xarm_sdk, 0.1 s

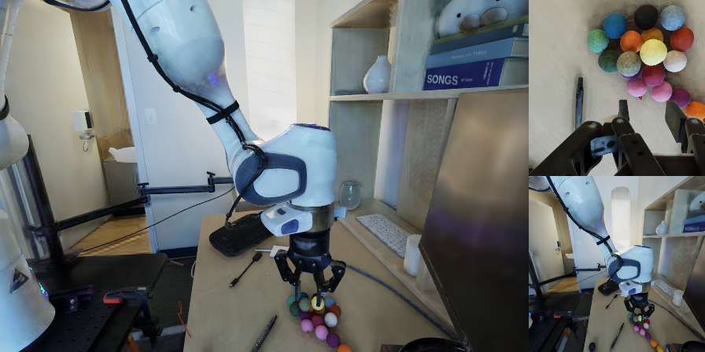R 556 40 70, 0 0 -100, 90 -44 0, 39. Camera 452 -386 456, 5 96 -28, 100 -6 -3
arm.set_servo_cartesian([556.3, 40.4, 69.8, -179.9, -0.2, 63.9])
arm.set_gripper_position(380)

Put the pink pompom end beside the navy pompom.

arm.set_servo_cartesian([554.8, 39.6, 64.5, -179.9, -0.2, 62.5])
arm.set_gripper_position(387)
